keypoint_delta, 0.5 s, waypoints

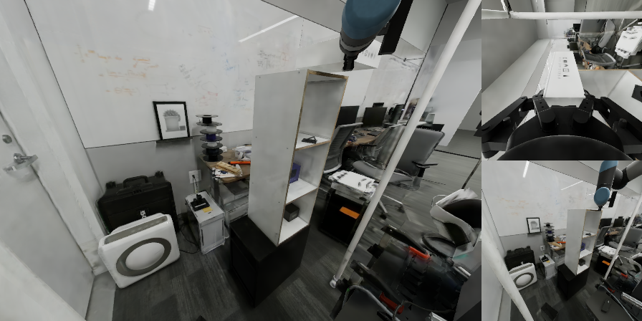R 347 -137 581, 48 1 88, 0 100 0, 66. Camera 216, 1 40 92, 100 -2 0

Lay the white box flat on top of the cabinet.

R486504522499539500500459501
